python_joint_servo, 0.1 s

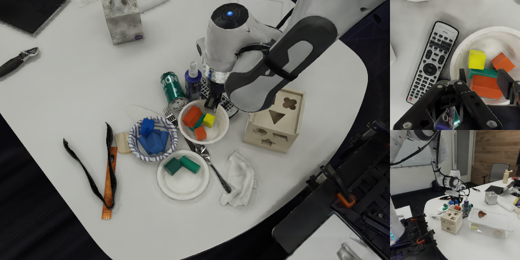R joints 10 38 4 -122 -14 161 -2, 551 144 130, 4 -3 -100, -45 89 -5, 45. Camera 219 508 918, 34 -30 -89, -65 -76 0
arm.servo_j([0.176, 0.657, 0.064, -2.125, -0.236, 2.809, -0.043])
arm.gripper.move(0.045)

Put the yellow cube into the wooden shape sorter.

arm.servo_j([0.218, 0.688, 0.035, -2.103, -0.251, 2.834, -0.003])
arm.gripper.move(0.046)
